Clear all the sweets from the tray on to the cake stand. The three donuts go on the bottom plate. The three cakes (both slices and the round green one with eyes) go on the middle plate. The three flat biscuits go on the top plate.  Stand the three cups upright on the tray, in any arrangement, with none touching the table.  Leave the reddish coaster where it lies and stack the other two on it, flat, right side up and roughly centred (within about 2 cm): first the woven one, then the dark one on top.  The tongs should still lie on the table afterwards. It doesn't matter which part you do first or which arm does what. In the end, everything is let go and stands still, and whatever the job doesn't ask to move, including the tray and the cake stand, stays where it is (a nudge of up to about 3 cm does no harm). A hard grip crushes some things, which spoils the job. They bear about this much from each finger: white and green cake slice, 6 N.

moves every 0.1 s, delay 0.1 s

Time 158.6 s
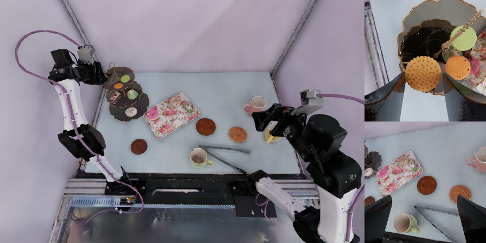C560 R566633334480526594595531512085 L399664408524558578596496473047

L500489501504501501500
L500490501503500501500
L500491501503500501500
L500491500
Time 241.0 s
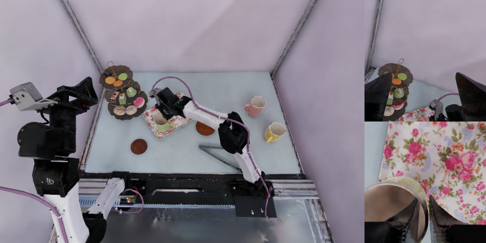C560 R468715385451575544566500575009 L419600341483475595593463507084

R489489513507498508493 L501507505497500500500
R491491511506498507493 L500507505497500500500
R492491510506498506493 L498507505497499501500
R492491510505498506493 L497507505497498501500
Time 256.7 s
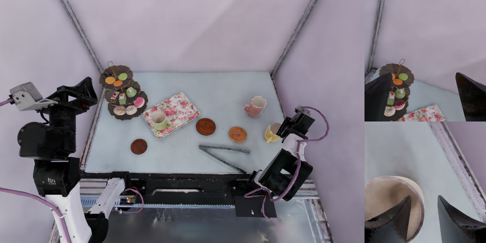C560 R627719360536569563587500451033 L419600341483475595593463506084

R502498501 L498507505497499500500
R502498501 L499507505497499500500
R502498501 L499507505497499500500
R502498501 L499507505497499500500
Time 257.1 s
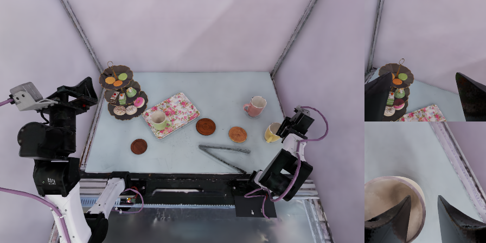C560 R626719361535569563587500451033 L419600341484475595593463506084

R502498501 L498507505497499500500
R502498501 L497507505497498500500
R502498501 L498507505497499500500
R502498501 L499507505497499500500
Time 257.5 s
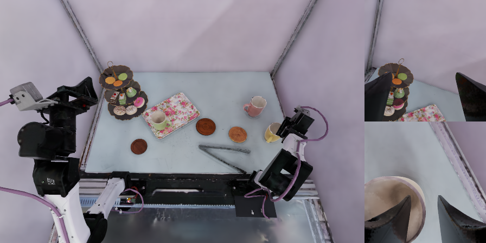C560 R626719361535569563587500451033 L419600341483475595593463506084

R502498501 L499507505497499500500
R502498501 L499507505497499500500
R501499500 L498507505497499500500
L497507505497498500500
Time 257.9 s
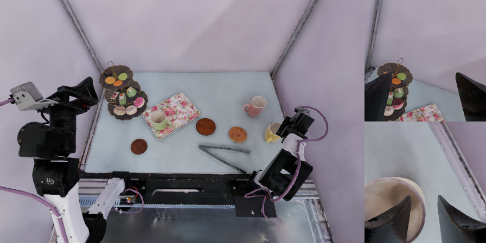C560 R627718361536569563587500451033 L420600341484475595593463506084

L498507505497499500500
L499507505497500500500
L499507505497499500500
L500507505497500500500
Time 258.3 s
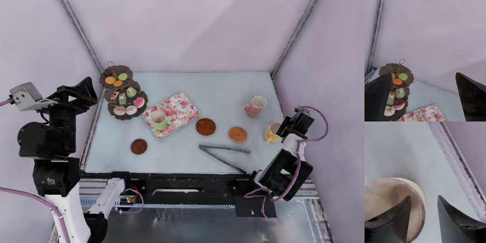C560 R627718361536569563587500451033 L419600341482475595593463508084

L502507505497501500500
L499507505497499500500
L498507505497499500500
L498507505497499500500
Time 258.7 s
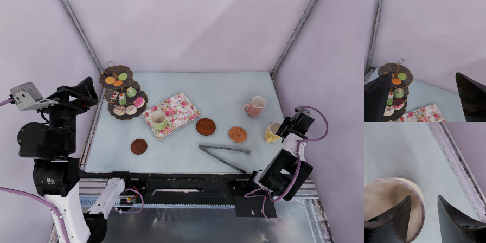C560 R627718361536569563587500450033 L419600341484475595593463506084

R500500500501501500468 L498507505497499500500
R500500500501501500468 L499507505497499500500
R500499500501500500480 L501507505497500500500
R500500499500500500492 L500507505497500500500
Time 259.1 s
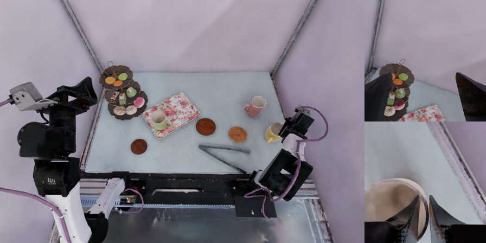C560 R627718361536568563587500450009 L419600341483475595593463507084

R500500499500500500492 L498507505497499500500
R500500499500500500492 L496507505497498500500
R500489500 L498507505497499500500
R500477501 L501507505497501500500
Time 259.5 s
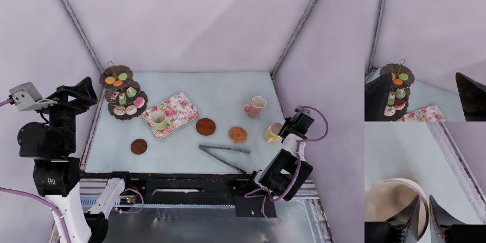C560 R627718361536568563587500450009 L419600341482475595593463508084

R496459504500499500492 L502507505497501500500
R492441508500498500492 L502507505497501500500
R483437519503495498492 L501507505497501500500
R473441526505493498492 L500507505497500499500
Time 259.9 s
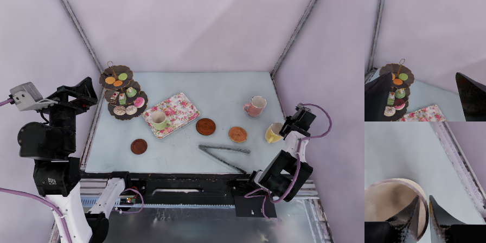C560 R625713361535572560587499450009 L419600341483475595593464506084

R464455526504492499492 L499507505497499499500
R474470516502495501492 L500507505497500499500
R475474516503496500492 L499507505497499500500
R474474519504496499492 L497507505497498500500
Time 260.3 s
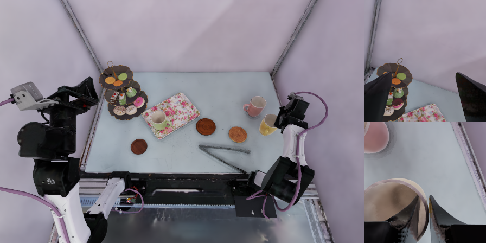C560 R615705367528573563591500459009 L420600341485475596593464505084

R467472525505494498492 L497507505497498500500
R472471524507494499492 L497507505497498500500
R474471524507495499492 L497507505497498500500
R474474523506496499492 L498507505497498500500
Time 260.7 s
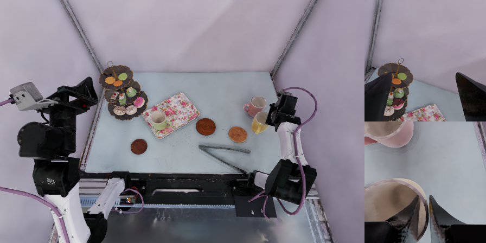C560 R604704371523573564594499467009 L419600341484475595593463506084

R466475526506494499492 L498507505497499500500
R471475524507495500492 L498507505497499500500
R472476522507496500492 L496506505497498501500
R472475522507496499492 L499506505497499500500
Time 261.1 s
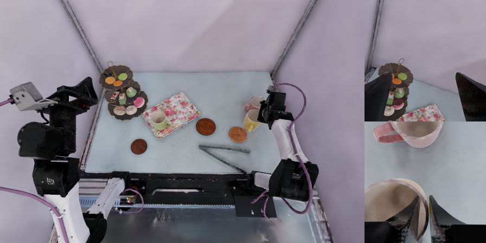C560 R594703374518574565597499475009 L419600341483475595593463507084

R465474525507495499492 L502507505497501500500
R470474523507495500492 L501507505497501500500
R470474523508496501492 L499506504497499500500
R470475523508496500492 L498506504497499500500
